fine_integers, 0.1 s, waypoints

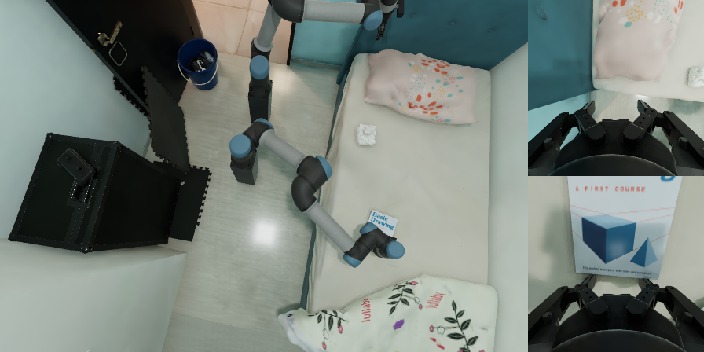R 833 -633 479, 9 -5 -99, 98 -15 10, 85. L 610 511 782, 17 4 -98, 9 -100 -3, 85. Camera 221 -673 1881, -5 23 -97, 98 21 0
83342,-63306,47893,23082,19836,615,8486,60983,51081,78229,-30906,-1358,-2683,8480

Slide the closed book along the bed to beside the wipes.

84079,-61104,48394,22771,20136,694,8500,60992,51057,78249,-30897,-1330,-2662,8494
